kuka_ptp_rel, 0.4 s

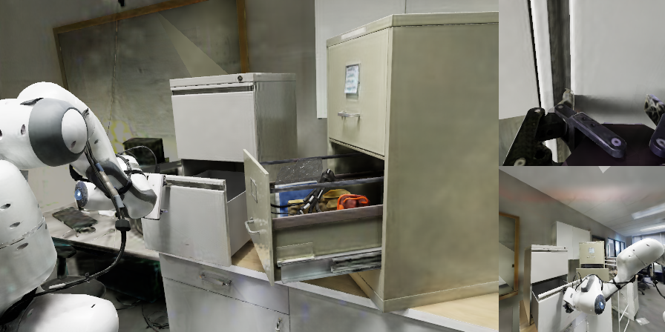R joints 27 -8 4 -135 -121 152 44, 562 285 271, 93 9 -35, -34 -2 -94, 88. Camera -198 -579 634, 80 55 -23, 55 -83 -6

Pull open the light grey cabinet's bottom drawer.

PTP_REL {A1 0.28, A2 -1.90, A3 0.63, A4 -2.01, A5 1.01, A6 -0.85, A7 -0.06}
GRIP(87.9)
